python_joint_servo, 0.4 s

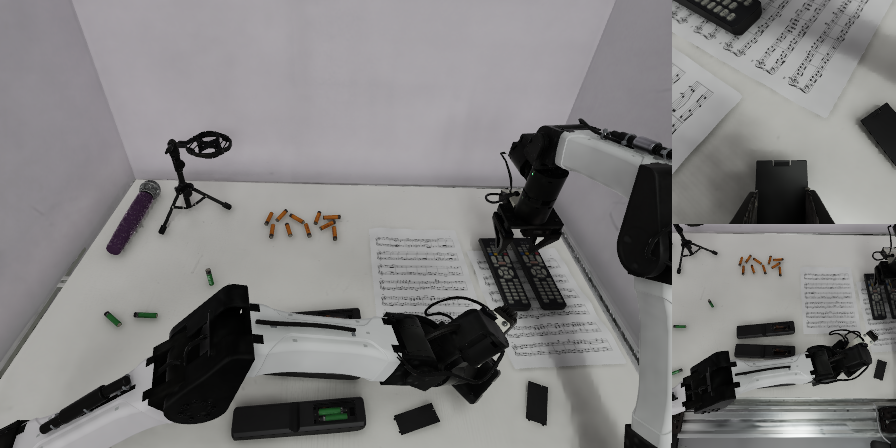R joints 6 125 110 -72 0 3, 434 -356 94, 4 0 -100, -5 100 -1, 62. L joints -76 152 128 -21 -17 -16, 209 -236 38, 44 -58 -69, -80 -60 0, 30. Camera -176 7 670, 76 0 -65, 1 -100 2
right.servo_j([0.101, 2.188, 1.920, -1.256, 0.002, 0.056])
right.gripper.move(0.062)
left.servo_j([-1.331, 2.649, 2.235, -0.368, -0.290, -0.285])
left.gripper.move(0.030)

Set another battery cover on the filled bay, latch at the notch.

left.servo_j([-1.318, 2.222, 1.672, -0.137, -0.188, -0.159])
left.gripper.move(0.025)
